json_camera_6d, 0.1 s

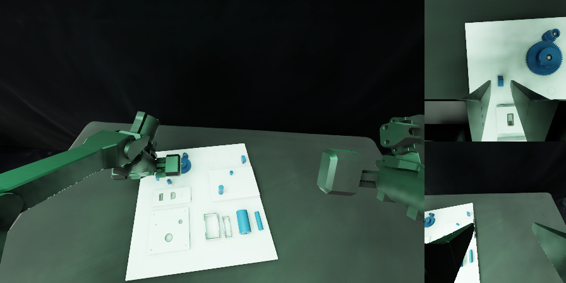R 255 38 321, 7 -17 98, 100 8 -6, 86. L -183 98 575, -1 35 93, 100 -5 3, 28. Camera 558, -1 -63 -78
{"right": {"position": [0.255, 0.038, 0.321], "rotation": [0.070, -0.982, -0.176, 0.995, 0.081, -0.056], "gripper": 0.086}, "left": {"position": [-0.183, 0.098, 0.575], "rotation": [-0.057, -0.934, 0.354, 0.998, -0.048, 0.033], "gripper": 0.028}}

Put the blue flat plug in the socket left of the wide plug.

{"right": {"position": [0.255, 0.038, 0.321], "rotation": [0.070, -0.982, -0.176, 0.995, 0.081, -0.056], "gripper": 0.086}, "left": {"position": [-0.183, 0.104, 0.581], "rotation": [-0.056, -0.933, 0.355, 0.998, -0.048, 0.032], "gripper": 0.028}}
